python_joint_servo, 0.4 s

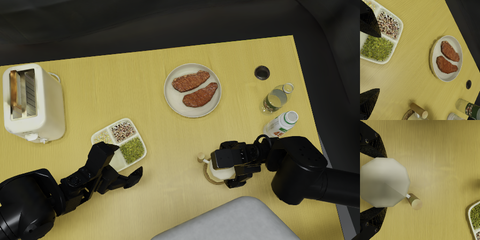R joints -25 -56 58 -142 5 67 56, 262 -118 90, -1 34 -94, 100 2 0, 80. L joints -36 83 -69 -137 70 28 11, 328 160 132, 41 -51 -76, -74 -67 5, 91. Camera 183 29 1017, 26 -4 -96, -13 -99 0
right.servo_j([-0.441, -0.976, 1.013, -2.475, 0.094, 1.169, 0.972])
right.gripper.move(0.080)
left.servo_j([-0.633, 1.454, -1.206, -2.386, 1.219, 0.495, 0.192])
left.gripper.move(0.091)

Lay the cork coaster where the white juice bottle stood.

right.servo_j([-0.425, -0.972, 1.021, -2.454, 0.101, 1.147, 0.951])
right.gripper.move(0.092)
left.gripper.move(0.092)
